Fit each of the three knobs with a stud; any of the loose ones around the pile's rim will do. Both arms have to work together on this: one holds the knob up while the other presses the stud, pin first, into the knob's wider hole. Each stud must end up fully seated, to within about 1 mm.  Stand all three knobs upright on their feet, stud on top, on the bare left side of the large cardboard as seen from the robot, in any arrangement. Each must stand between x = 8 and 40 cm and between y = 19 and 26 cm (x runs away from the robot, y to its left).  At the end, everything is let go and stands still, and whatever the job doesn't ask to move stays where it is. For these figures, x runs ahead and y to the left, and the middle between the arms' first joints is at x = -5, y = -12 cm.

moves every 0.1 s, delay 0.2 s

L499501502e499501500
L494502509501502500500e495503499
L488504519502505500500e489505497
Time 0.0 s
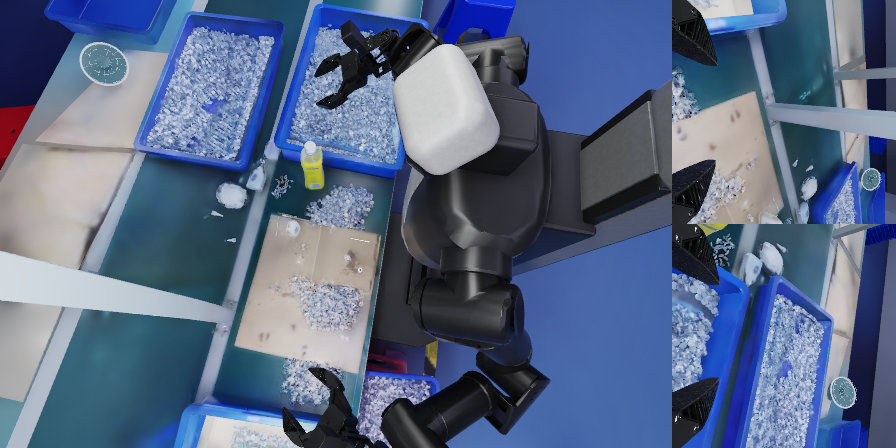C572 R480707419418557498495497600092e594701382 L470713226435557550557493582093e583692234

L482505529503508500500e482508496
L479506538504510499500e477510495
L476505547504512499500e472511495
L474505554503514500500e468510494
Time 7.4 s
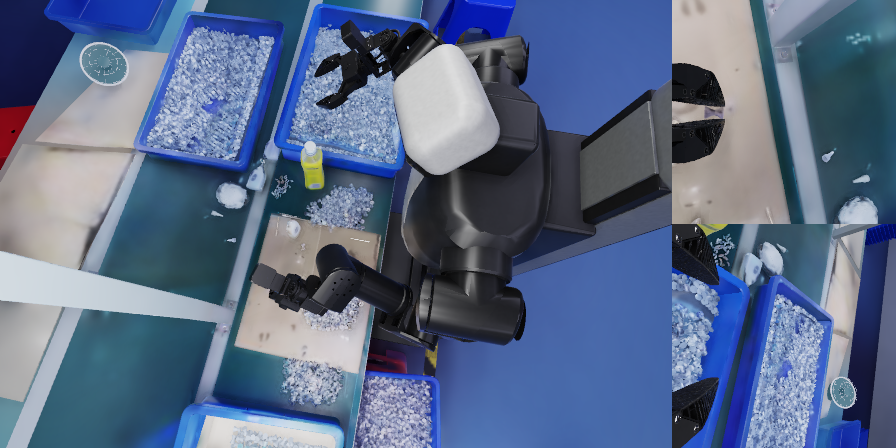C572 R480707419418557498495497600092e594701382 L451748285451585522542500591012e551706262

L499498501
L499498501
L499499501
L499499501
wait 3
L505500503500504500490
L510500506500508500490
L514502506500509500490
L514503506499509500490
L515503506499510499490
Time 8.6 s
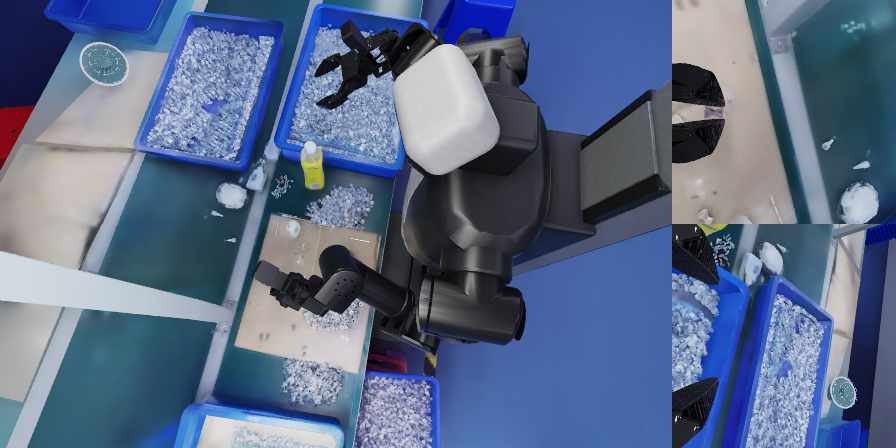C572 R480707419418557498495497600092e594701382 L454747288453584527550500587012e552706258

L514502506500510499490
L513502505500509500490
L514503505499509500490
L515503506499510499490
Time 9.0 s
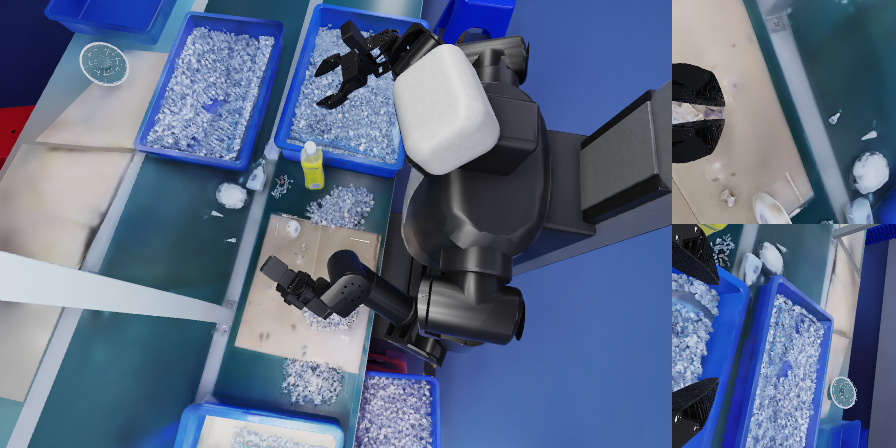C572 R480707419418557498495497600092e594701382 L459747291457584533561500579012e555705253

L515502506500510499490
L514502505500509500490
L514503505499509500490
L514502505499509499490
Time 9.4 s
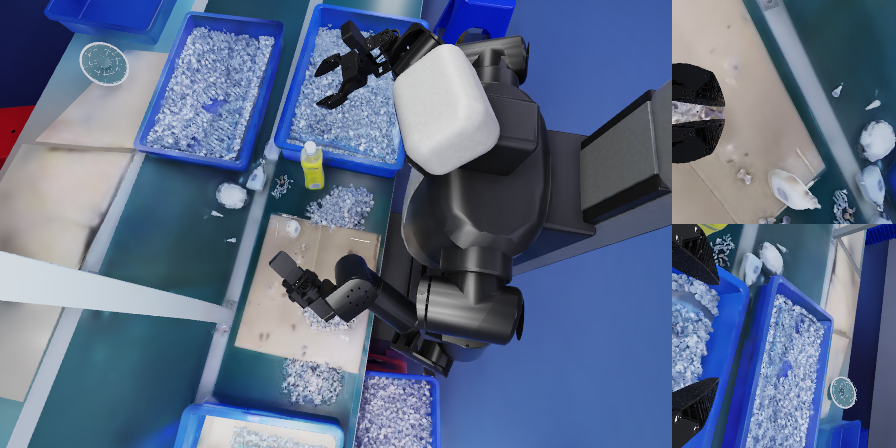C572 R480707419418557498495497600092e594701382 L464748294462584539571500570012e558704247

L515502506500510499490
L514502506500510500490
L514503504499509500490
L514502504499509499490
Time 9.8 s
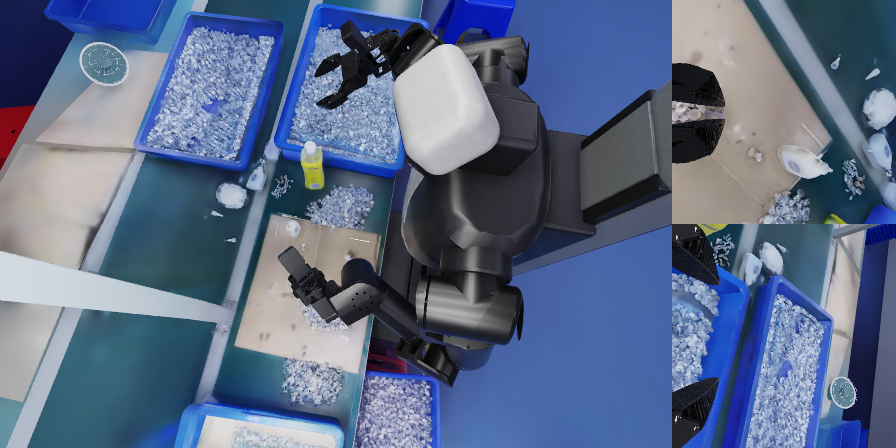C572 R480707419418557498495497600092e594701382 L469748297468584544581500559012e560703243

L515502506500509499490
L514502506500509500490
L514503505500509500490
L514502505499510499490e498495483
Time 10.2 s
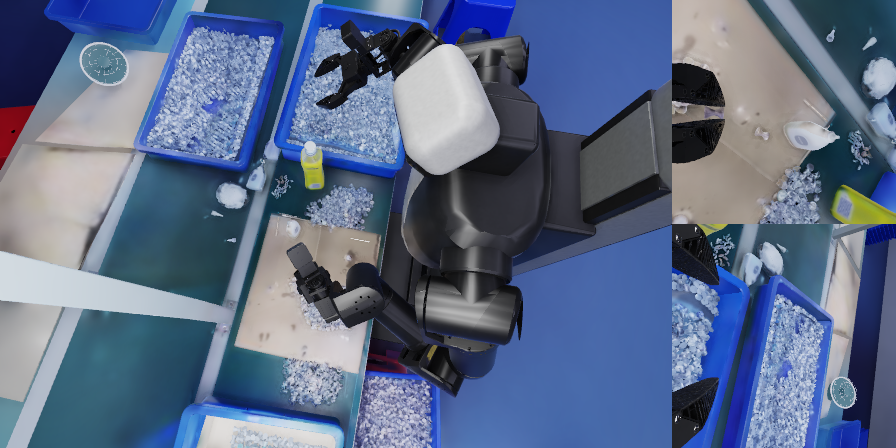C572 R480707419418557498495497600092e594701382 L474748300473584547587500548012e561702238

L514502504499510499490e496495483
L512502505499509500490
L513503505500508500490
L514505506500507499490
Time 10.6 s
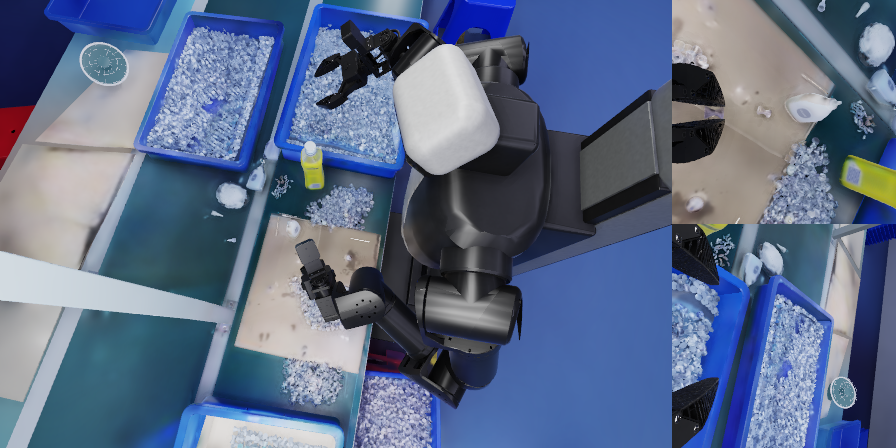C572 R480707419418557498495497600092e594701382 L479748302480584550593501536012e561700233

L512506504499506500490
L511509504499504500490
L511512503500502499490
L510513503
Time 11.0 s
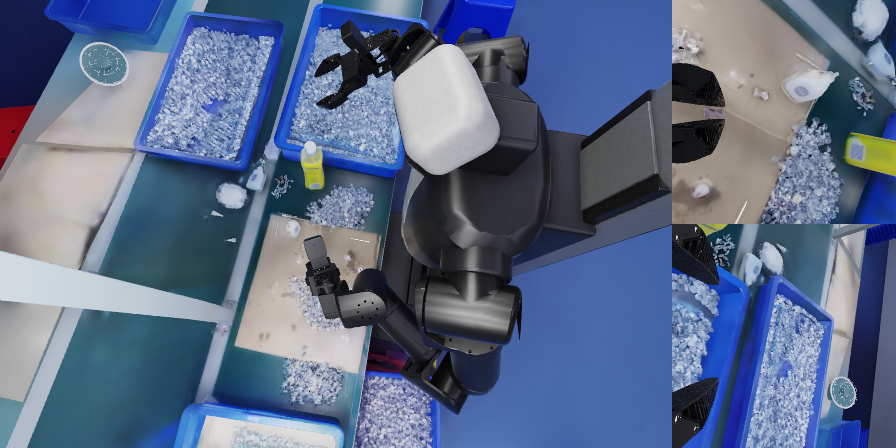C572 R480707419418557498495497600092e594701382 L483750305484584552596501528012e562699231

L509513502
L507513501
L507513501
L504513500
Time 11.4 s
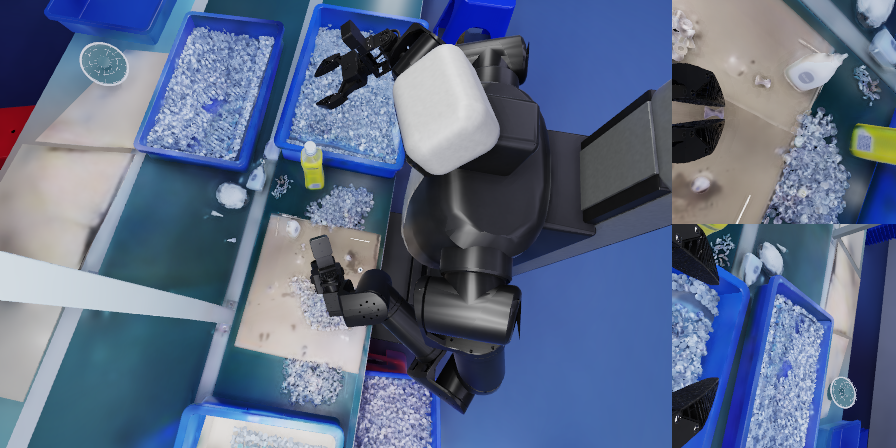C572 R480707419418557498495497600092e594701382 L486754307485584552596501527012e565699232

L503512499
L502508498e499499496
L502504498e498499496
L501502498499500500517
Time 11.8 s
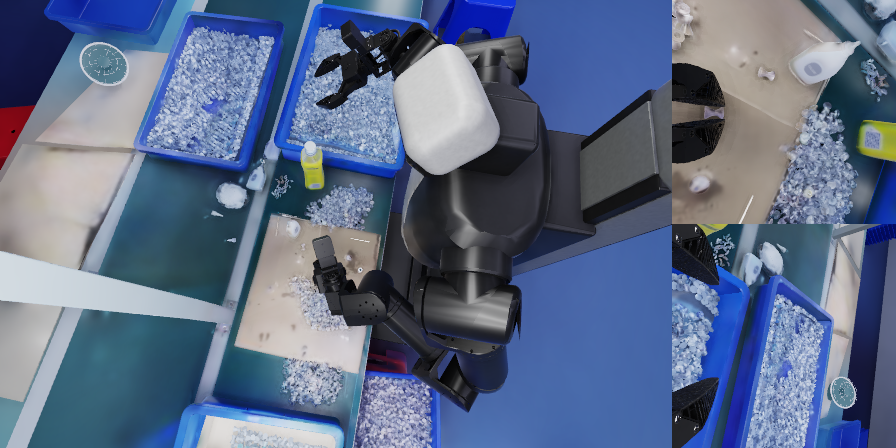C572 R480707419418557498495497600092e594701382 L488758307485584553596500527012e567698232

L500501498499500500517
L501501498499500500515
L501501499500500499506
hold
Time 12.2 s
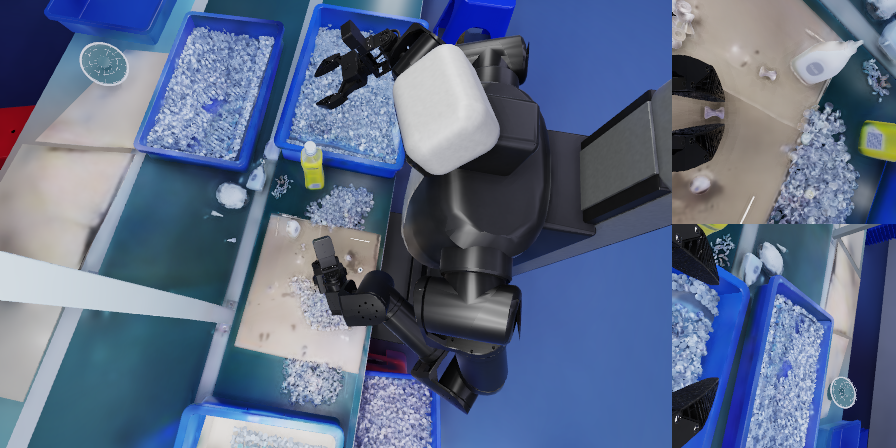C572 R480707419418557498495497600092e594701382 L487758307485584552596501527027e567698232

hold
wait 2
L500496499
L500491499
L499486500
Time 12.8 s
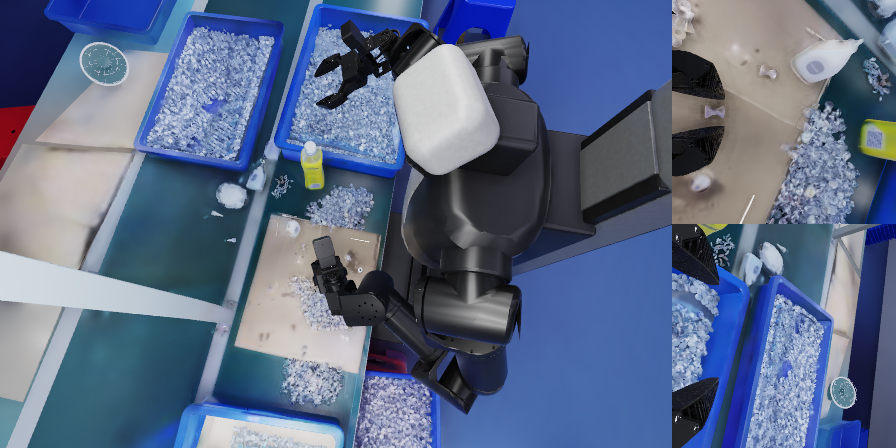C572 R480707419418557498495497600092e594701382 L488758306486584552596499528028e566698231

L499485502
L499485503
L500486503
L500485503
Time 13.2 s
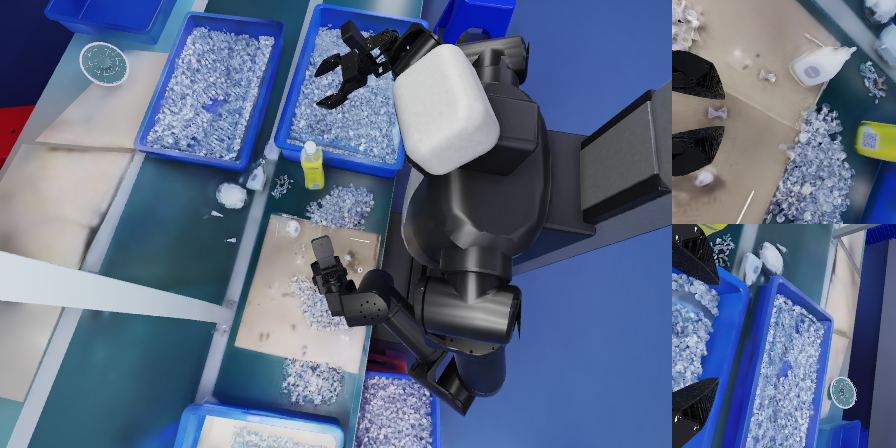C572 R480707419418557498495497600092e594701382 L488754306486585551596499528028e565698231

L500486502
L499490502
L499496502
L500498502
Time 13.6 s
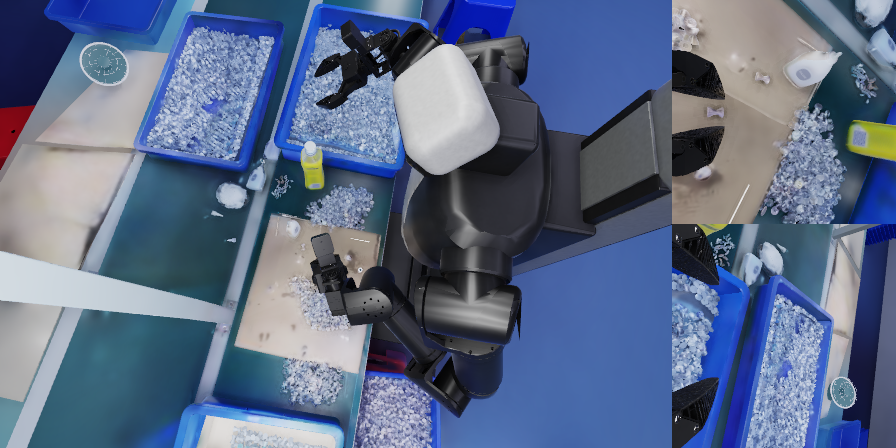C572 R480707419418557498495497600092e594701382 L488749306485584552596499528028e563698230

L500498502
L500498502
L500498502
hold
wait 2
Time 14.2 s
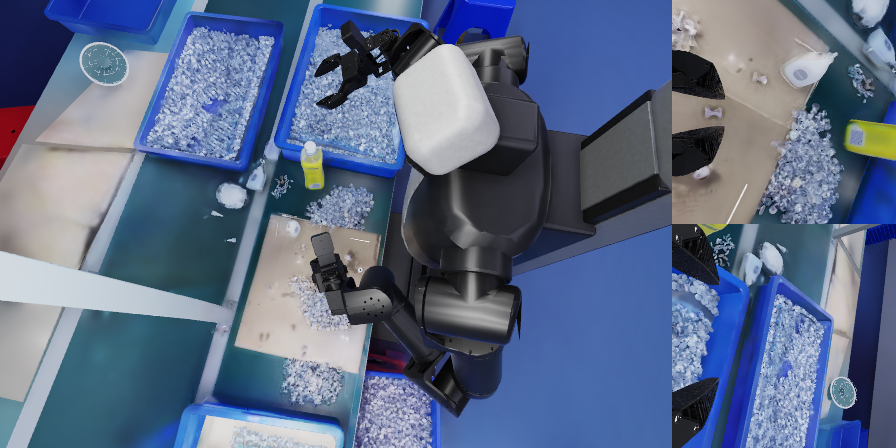C572 R480707419418557498495497600092e594701382 L488749307485584552596500528028e562699230

hold
L496502503498502500500
L492504506497504500500
L489504508496504500500
L489505507496504499500
L489504509497505499500
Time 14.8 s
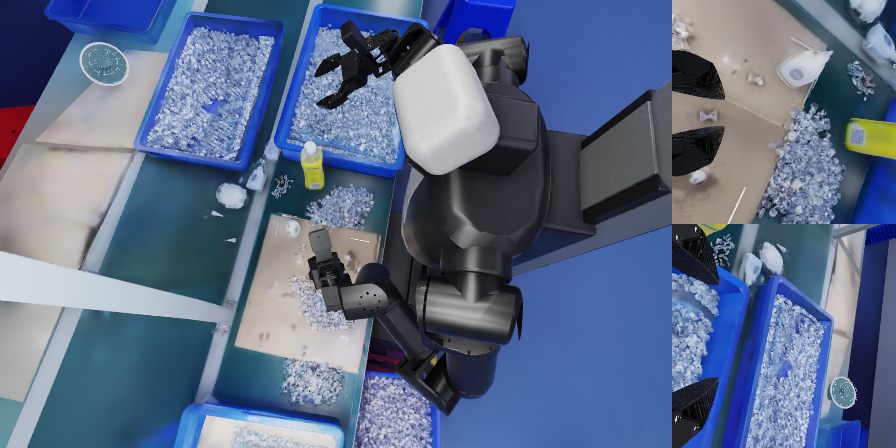C572 R480707419418557498495497600092e594701382 L485750308487586549597500524028e556700231

L488505507496504500500
L489505507496504500500
L490505508496504499500
L489504508496504500500
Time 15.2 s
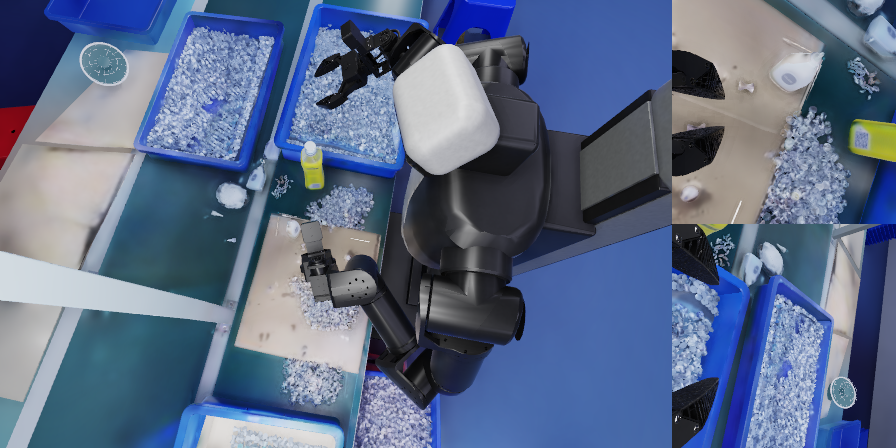C572 R480707419418557498495497600092e594701382 L481751312491589546598500518028e546701233

L489504508497504500500
L490505508497504499500
L489504508496504499500
L489504509496504500500
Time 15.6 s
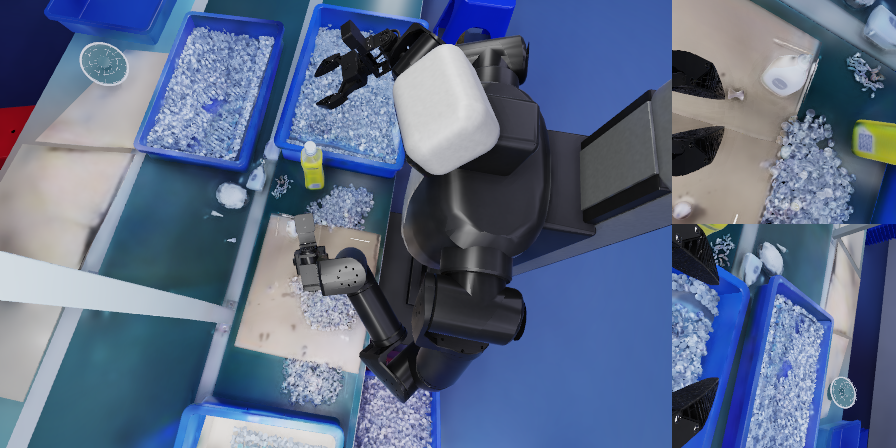C572 R480707419418557498495497600092e594701382 L477753314495591541599500512028e537702236

L489504509497504500500
L491506508497504499500
L492507506497503499500
L495508505
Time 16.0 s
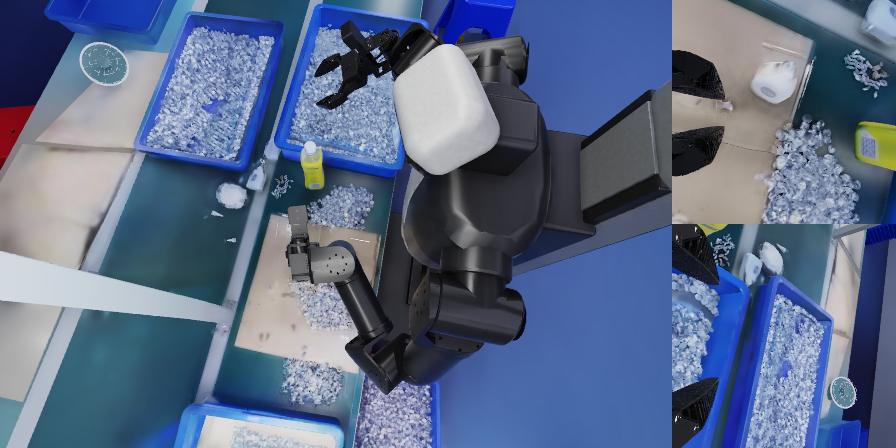C572 R480707419418557498495497600092e594701382 L473755317497593537600500507028e530701239

L497509504
L499510502
L500510500
L501508500
